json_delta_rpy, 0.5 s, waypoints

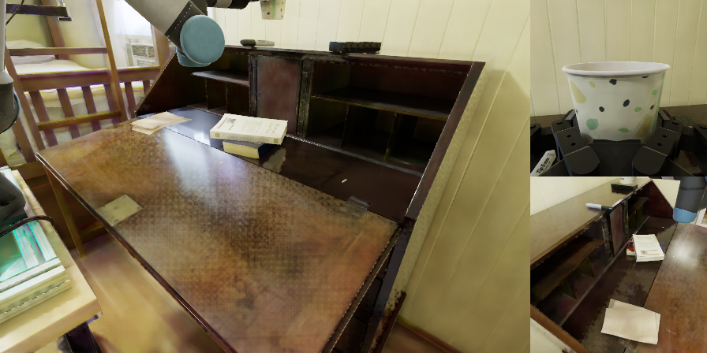R 699 -114 380, 99 -13 0, -13 -99 0, 75. Camera 70 -665 294, 65 59 -47, 68 -73 2

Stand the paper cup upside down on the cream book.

{"arm": {"position": {"x": -13.4, "y": -4.1, "z": 0.2}, "rotation": {"roll": -3.1, "pitch": 0.9, "yaw": 0.0}}}
